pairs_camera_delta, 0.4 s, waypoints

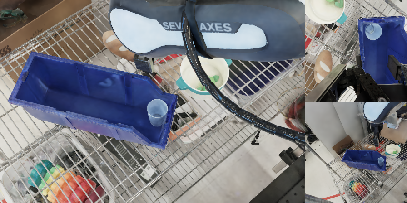R -2 -87 741, -1 47 88, -28 85 -45, 48. Camera 864, 0 -44 -90

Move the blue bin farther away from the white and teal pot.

position x=-101 y=+7 z=+97 rotation rx=+4.0 ry=-8.1 rz=+1.9 grip=+1
